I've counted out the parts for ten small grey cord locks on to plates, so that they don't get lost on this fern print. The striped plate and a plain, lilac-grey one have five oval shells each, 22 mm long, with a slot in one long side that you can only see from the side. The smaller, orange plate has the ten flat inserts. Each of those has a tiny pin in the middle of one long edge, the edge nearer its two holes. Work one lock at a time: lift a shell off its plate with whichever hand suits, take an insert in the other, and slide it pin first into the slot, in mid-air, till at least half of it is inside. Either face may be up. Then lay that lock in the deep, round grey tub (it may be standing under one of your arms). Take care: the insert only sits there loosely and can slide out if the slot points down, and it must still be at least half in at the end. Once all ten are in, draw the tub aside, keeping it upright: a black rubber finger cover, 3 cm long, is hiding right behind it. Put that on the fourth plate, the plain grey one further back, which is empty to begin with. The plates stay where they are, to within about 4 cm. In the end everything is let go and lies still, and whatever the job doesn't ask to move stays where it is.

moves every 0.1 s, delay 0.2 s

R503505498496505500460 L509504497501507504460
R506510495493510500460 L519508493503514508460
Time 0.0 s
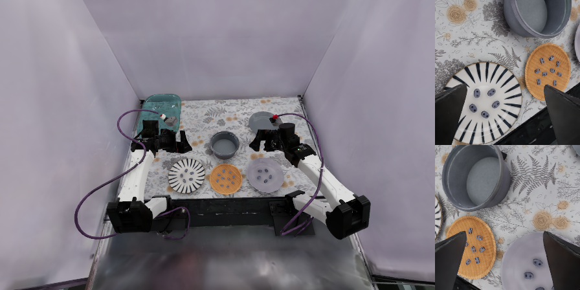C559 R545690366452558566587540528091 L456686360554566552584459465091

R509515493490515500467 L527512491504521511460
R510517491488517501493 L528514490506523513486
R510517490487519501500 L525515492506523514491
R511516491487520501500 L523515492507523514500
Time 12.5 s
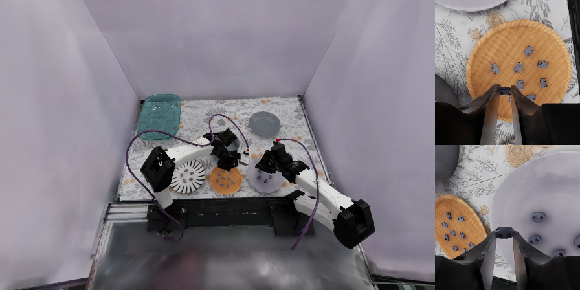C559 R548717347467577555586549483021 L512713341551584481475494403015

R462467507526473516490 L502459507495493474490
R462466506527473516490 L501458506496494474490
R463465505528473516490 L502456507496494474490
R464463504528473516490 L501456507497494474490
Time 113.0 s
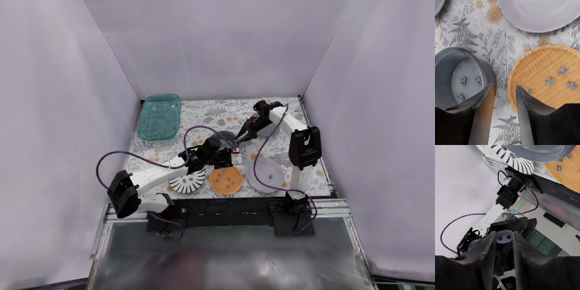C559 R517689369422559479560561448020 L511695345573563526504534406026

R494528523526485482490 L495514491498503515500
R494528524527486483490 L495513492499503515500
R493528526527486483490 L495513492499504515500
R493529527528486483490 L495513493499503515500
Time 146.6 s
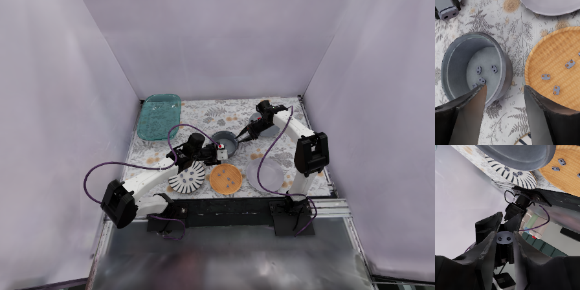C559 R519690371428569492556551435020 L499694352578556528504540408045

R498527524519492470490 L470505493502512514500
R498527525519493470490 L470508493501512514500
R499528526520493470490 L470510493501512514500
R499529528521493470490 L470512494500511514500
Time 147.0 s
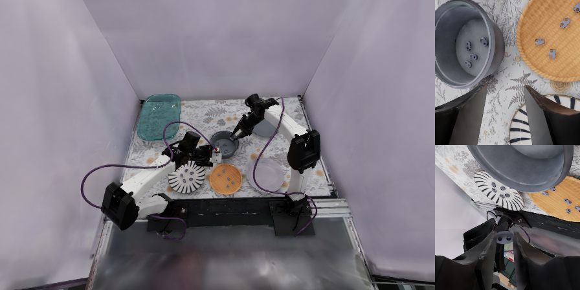C559 R514691375441581498570550449020 L489699351570567523493539408045

R499531529522493470490 L470512495500511515500
R500532530522494471490 L470512496501511515500
R501534530523494471490 L469512498502510516500
R502534531524494471490 L467512499502510516500
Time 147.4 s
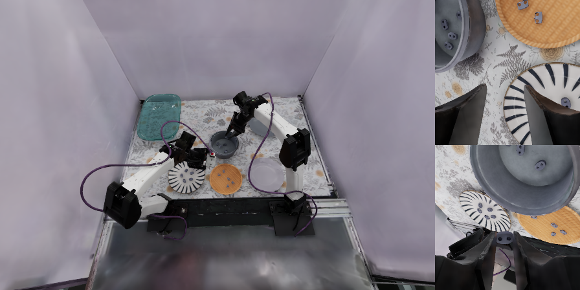C559 R508694380458590510585543469020 L478706349559580515479533408045

R503534531526494472490 L467514499502509517500
R502532533527494473490 L466516499501509517500
R502531533529494473490 L467518499501509517500
R504534532528494473490 L466522498500509518500
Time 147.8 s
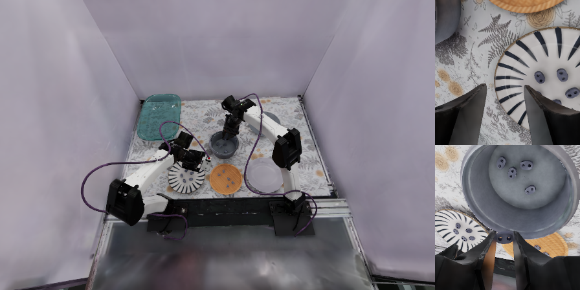C559 R505701383472594519593531483020 L469710349548587512469529410045

R502538525526495476490 L468524496499508517500
R500542518523495478490 L471525494498507517500
R503544514518498482490 L478521495497506513500
R505541514514500486490 L484516496497505509500
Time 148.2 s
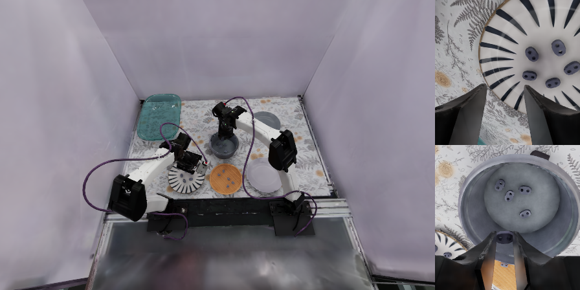C559 R502708386485592537599516501020 L459717349531595509458522412045

R508537515511502489490 L489512497497503506500
R511534515510504490490 L492509497496502504500
R512531514509504490490 L495508497496502503500
R512528512508504491490 L496507497496502502500
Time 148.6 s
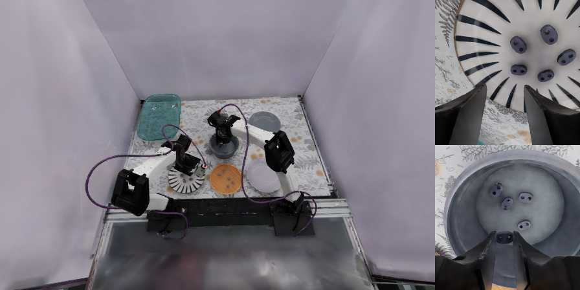C559 R500717384489590541599509508020 L454722349522597504453515413045

R511524512508504491490 L497504498498502501500
R512523510507504491490 L498502498498501501500
R512522510507505491490 L498502498
R513524509507505490490 L498503498497501501500
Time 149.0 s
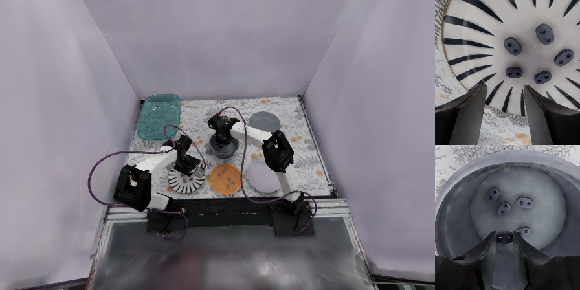C559 R500721385490590542599508508020 L453725348520598501452511413045

R513523509507505490490 L499501499
R513523508506504491490 L499501499
R513522508506504491490 L500500500
R513519509506505491490
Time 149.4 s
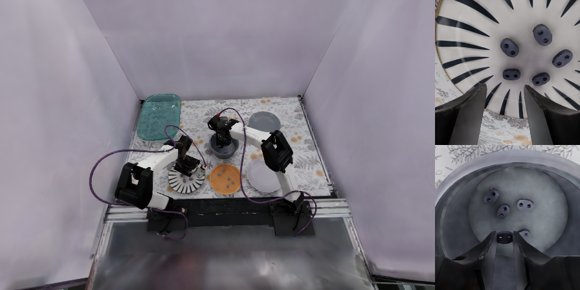C559 R500723385490590542599507508020 L452726348519598498452508413045

R513517509507505491490
R513516509507505491490
R513515509507504492490 L500498500
R513515509507504492490 L500498500
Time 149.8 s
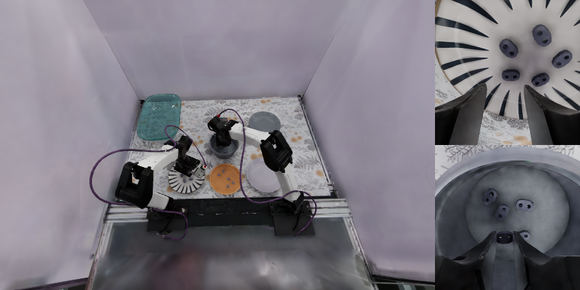C559 R501725384491591541599506508020 L452727348519598498451507413045

R513515509507504492490
R511511510507504492490
R509506510506504493490
R508502509505503495490
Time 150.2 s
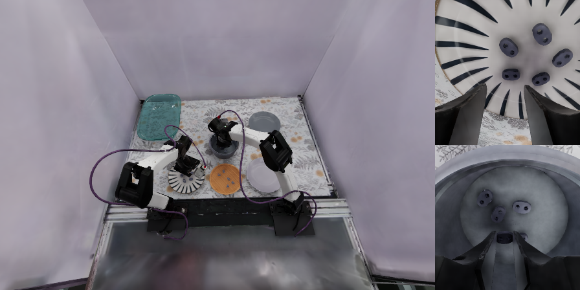C559 R502727384493590542600504507020 L452727348519598498451507413045

R507499507504503496490 L501498500
R505497505503502498490 L501498501
R504497503 L501498501
R502498501 L501498501
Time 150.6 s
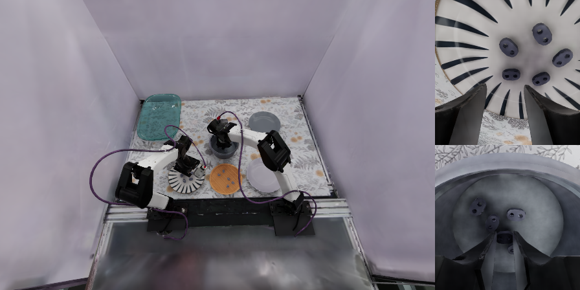C559 R503729386498589546600499506020 L452727348519598498451507413045

L501498501
L501498501
L501498501
hold
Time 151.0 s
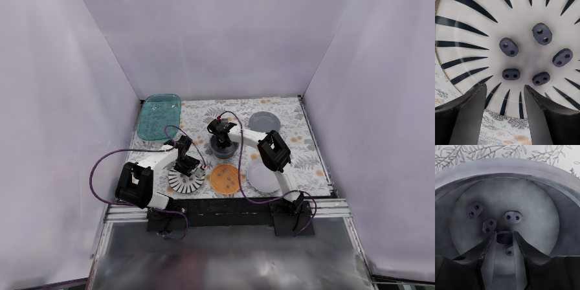C559 R504729387499588547600498505020 L452726348519598498451508413045

hold
hold
R500499499500500500514 L501500501498497500488
R500498499500500500509 L500501501497495500488
R500498499500500500508 L500503501496494501491
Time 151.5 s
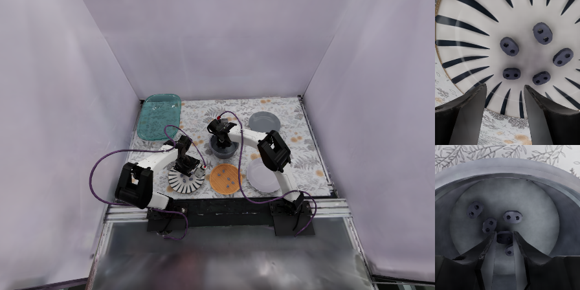C559 R504729387499588547600498505020 L452726348519598499451508413044

R500497499 L499507497494493501500
R503489495498501499500 L498510494493494502500
R506481492496502498500 L498510493493495502500
R507467489494505500511 L498509494494496502500
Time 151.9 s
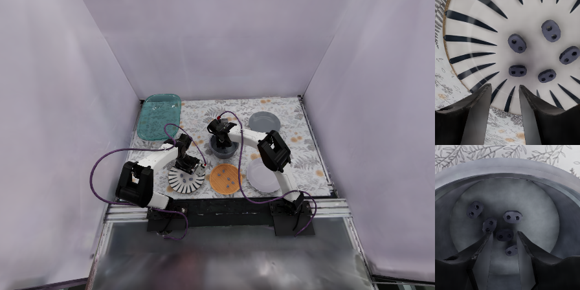C559 R504729387499588547600498505029 L452726350519598499453508412034

R503451490494509503511 L498509494494497502500
R499453493496509505508 L499508495495497501500
R496449491495513508500 L499508495495497501500
R497448488494517511500 L499508495495497502500
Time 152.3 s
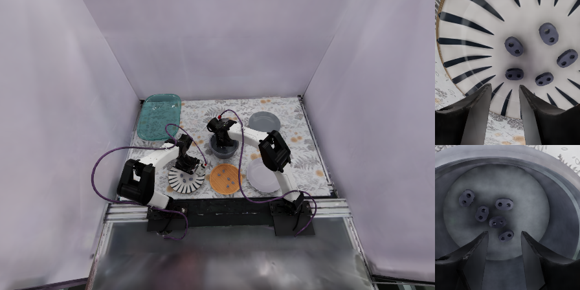C559 R506724384504591542600495502039 L452727349518598497454505411034

R498451478493521513500 L499508494495497502500
R501455469492523515500 L498508494495497502500
R506470458490524514500 L499508494495497502500
R508483451489524513500 L499508494495498502500
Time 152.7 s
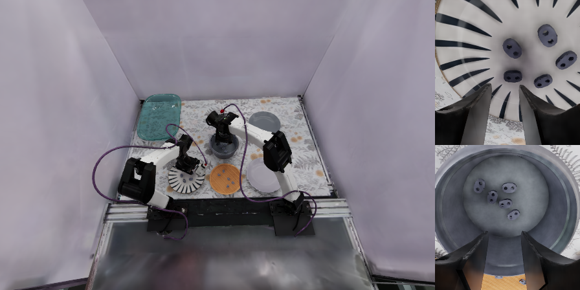C559 R504713381502593538599503488039 L452728349518598495455504411034

R508496455490520510500 L499508494495498502500
R506505456489519509500 L499507495496498502500
R502508456490518510500 L499507495496498502500
R500507460491517511500 L499507495496498502500
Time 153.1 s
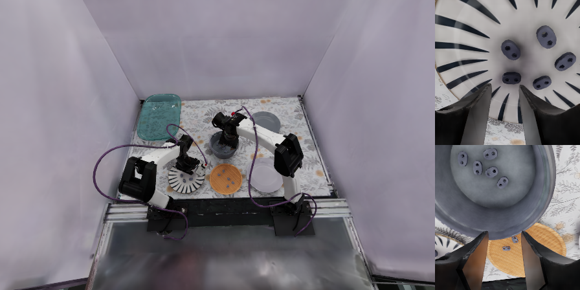C559 R509708370501595530594510466039 L452729349517598494455502411034

R499505461492518512500 L499507495495498502500
R497504462493519513500 L499507495496498502500
R496504466494517512500 L499507495496498502500
R497507463493517512500 L499506495496498501500
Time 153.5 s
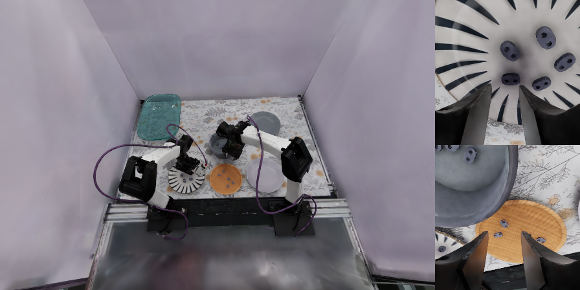C559 R513713357500598521587510451039 L452729348517598493455501411034

R497509463492518513500 L499506495496498501500
R497509467493516512500 L499504496497499501500
R498509470493514510500 L499502497
R496507476494511508500 L499502497
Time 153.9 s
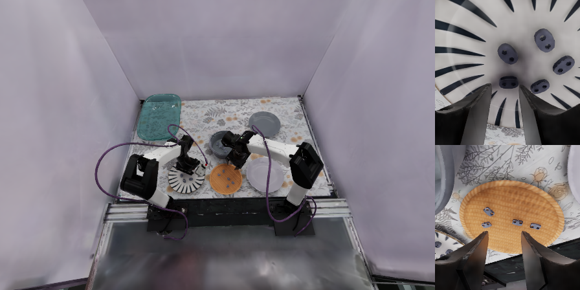C559 R516717346496599514577512438039 L452730348516598491456499410034

R499509477494509506500 L499502497
R500508479495508505500 L499502497
R499505483496506505500 L499502497
R497504487496504503500 L499502497
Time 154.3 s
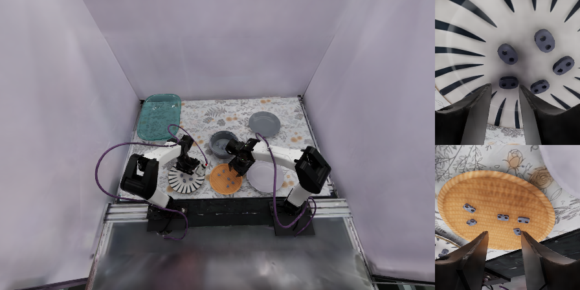C559 R518721338493599510570512429039 L452730348516598490456499410034

R495505491496503501500 L499502497
R495507492496502500500 L499502497
R497510491495501498500 L500502497
R498512491494501497500 L500502497
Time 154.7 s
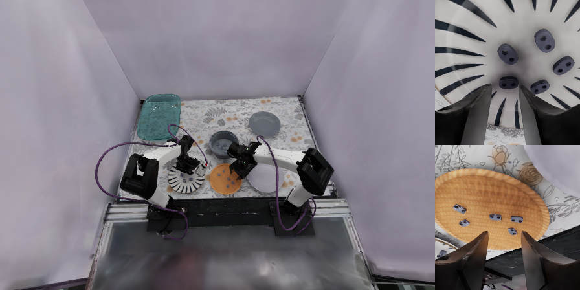C559 R518722336492599509567512427039 L452730348516598490456499410034

R500515490494500496500 L499502497
R499512490494500497500 L499502497
R499508491495500498500 L500502497
R499506493496501499500 L500502497
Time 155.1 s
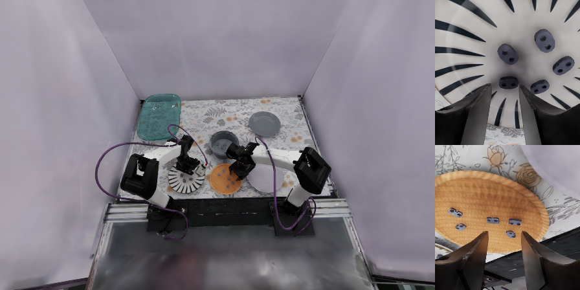C559 R518725335494600507567509426039 L452730348516598490456498410034

R499505493496501499500 L499502497
R499505493496501499500 L499502497
R499505493496500499500 L499502497
R499504494497500499500 L500502497
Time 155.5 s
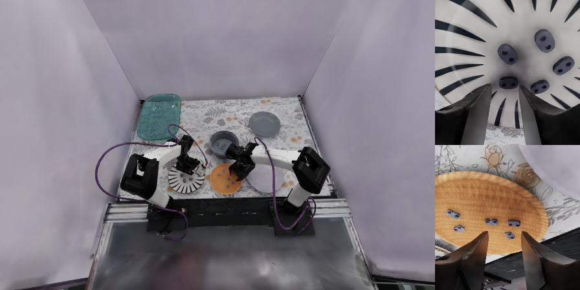C559 R518725335494600506567508426039 L452730348516598490456498410034

R500503496 L500502497
R500501497 L499502497
L499502497
L500502497
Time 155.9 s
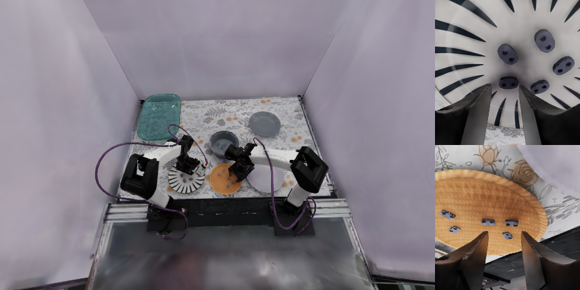C559 R517726333495600504567506426039 L452730348516598490456498410034

L499502497
L499502497
L499502497
R502505498499501498487 L500498499500500500500
R502509497498503497487 L501495500502500499500
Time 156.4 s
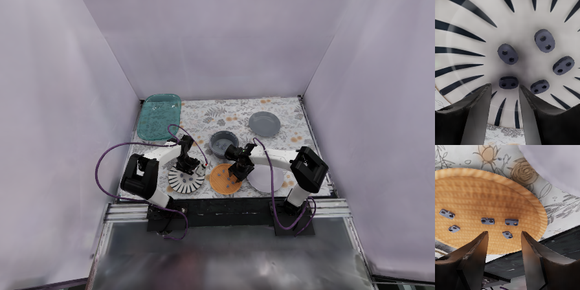C559 R517726333495600504567506426039 L452730348516598490456498410034

R502510497497503497491 L501494500
R502509498498502497500 L502493500503500499500
R502507499498501498500 L503492500504501499500
R502505499 L502494500503501499500
